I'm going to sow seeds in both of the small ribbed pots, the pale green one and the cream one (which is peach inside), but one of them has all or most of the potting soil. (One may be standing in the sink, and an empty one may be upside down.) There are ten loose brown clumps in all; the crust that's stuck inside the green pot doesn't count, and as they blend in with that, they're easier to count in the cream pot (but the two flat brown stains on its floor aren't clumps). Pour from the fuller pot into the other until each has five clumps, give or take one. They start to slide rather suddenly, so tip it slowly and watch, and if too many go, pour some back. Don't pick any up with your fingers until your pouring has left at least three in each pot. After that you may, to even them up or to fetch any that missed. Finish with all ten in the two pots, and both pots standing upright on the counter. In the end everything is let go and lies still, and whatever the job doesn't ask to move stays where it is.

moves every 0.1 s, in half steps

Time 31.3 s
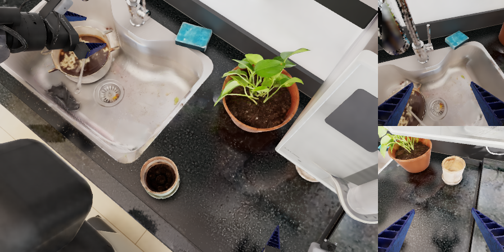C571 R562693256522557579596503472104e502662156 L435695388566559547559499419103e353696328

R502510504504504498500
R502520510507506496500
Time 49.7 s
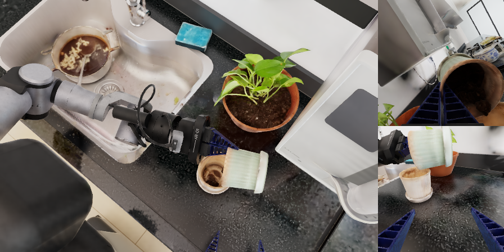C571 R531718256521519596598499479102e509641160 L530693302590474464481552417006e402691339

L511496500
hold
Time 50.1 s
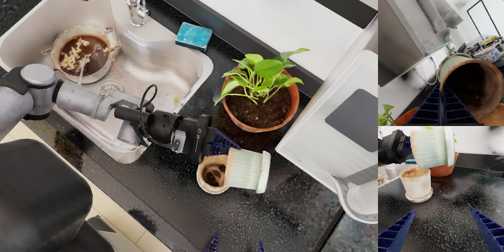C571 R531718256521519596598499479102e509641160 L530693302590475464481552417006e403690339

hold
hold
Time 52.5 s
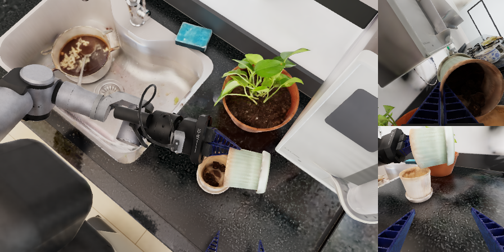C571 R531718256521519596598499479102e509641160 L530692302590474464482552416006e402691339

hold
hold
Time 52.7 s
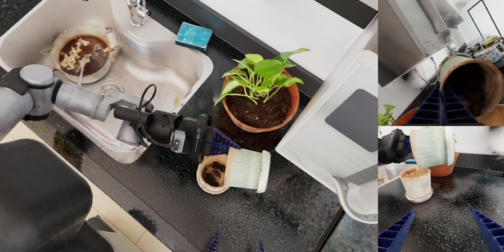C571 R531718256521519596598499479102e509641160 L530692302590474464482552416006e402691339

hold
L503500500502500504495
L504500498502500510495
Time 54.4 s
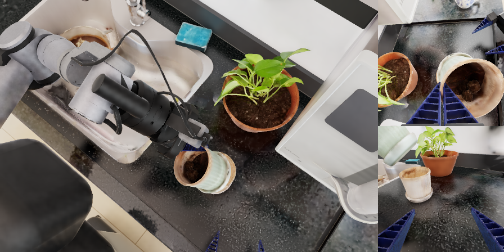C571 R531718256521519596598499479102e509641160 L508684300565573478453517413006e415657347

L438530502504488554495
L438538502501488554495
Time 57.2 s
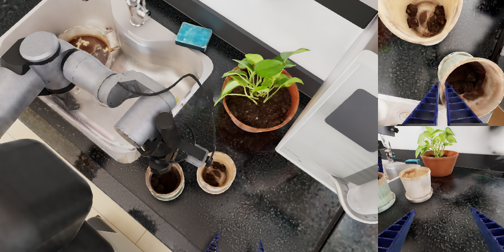C571 R531718256521519596598499479102e509641160 L488722301516598486462493408023e423659342

L501500499500500500528
L503496500500500500509
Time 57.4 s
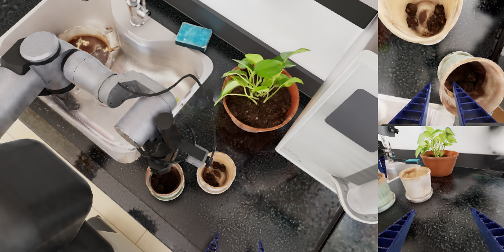C571 R531718256521519596598499479102e509641160 L488722301516598486462493408040e423659342

hold
hold
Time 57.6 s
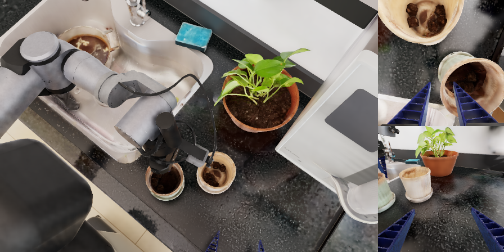C571 R531718256521519596598499479102e509641160 L488722301516598486462493408041e424659341

hold
L499488499
L497478500
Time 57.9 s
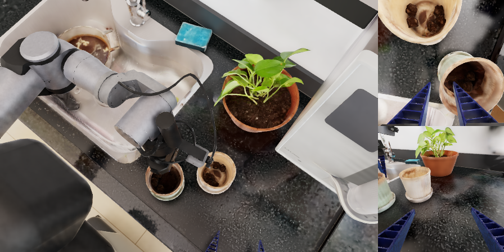C571 R531718256521519596598499479102e509641160 L487721300516598486462493408041e424658342

L495456506
L492438509
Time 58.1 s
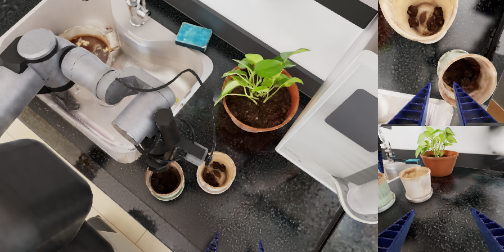C571 R531718256521519596598499479102e509641160 L487718301515598486462493408041e424657342

L493428510
L493430510
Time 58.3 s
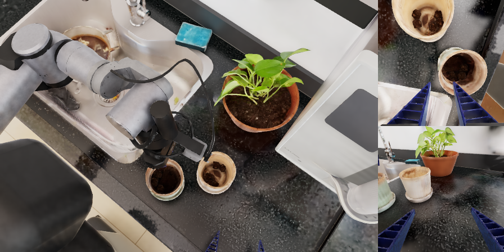C571 R531718256521519596598499479102e509641160 L486709302516598486462493408041e423652342

L495448509e492450503
L497464506500498500500e492454503
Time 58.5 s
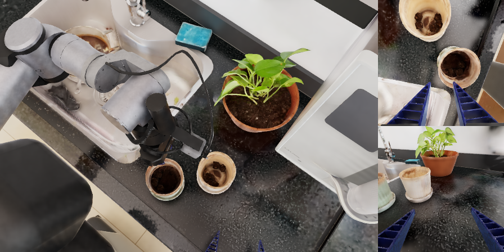C571 R531718256521519596598499479102e509641160 L485704302516598486462493408041e422648343

L499484507
L500496506
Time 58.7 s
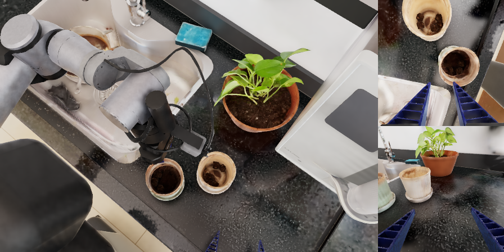C571 R531718256521519596598499479102e509641160 L485703302516598486462493408041e422645343

hold
hold
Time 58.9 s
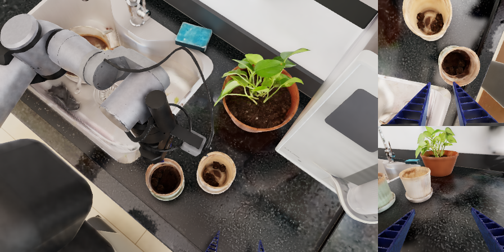C571 R531718256521519596598499479102e509641160 L485703302516598486462493408041e422645343

hold
hold
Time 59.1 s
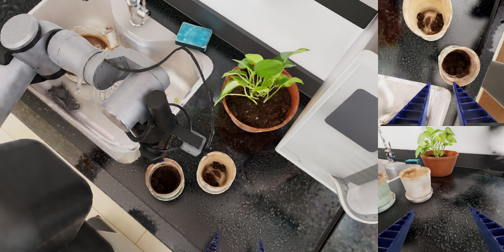C571 R531718256521519596598499479102e509641160 L485703303516598486462493408041e422645343

hold
hold
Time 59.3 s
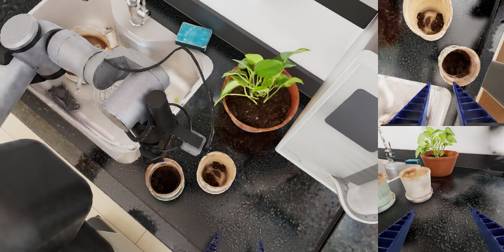C571 R531718256521519596598499479102e509641160 L485703303516598486462493408041e422645343

hold
hold
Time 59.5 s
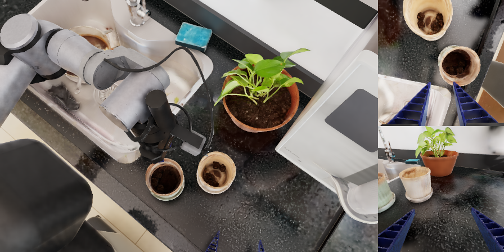C571 R531718256521519596598499479102e509641160 L485703303516598486462493408041e422645343

hold
hold
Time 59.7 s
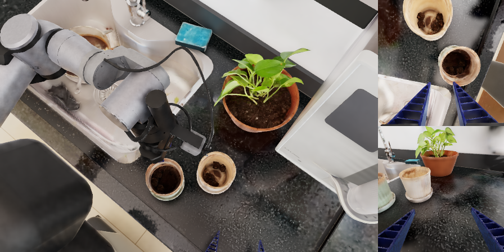C571 R531718256521519596598499479102e509641160 L485703303516598486462493408041e422645343

hold
hold
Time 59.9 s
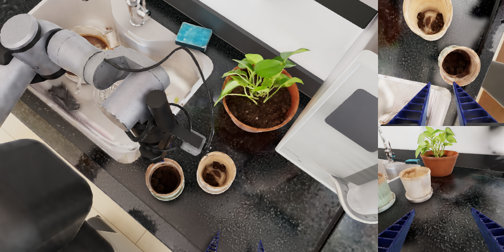C571 R531718256521519596598499479102e509641160 L485703303516598486462493408041e422645343

done
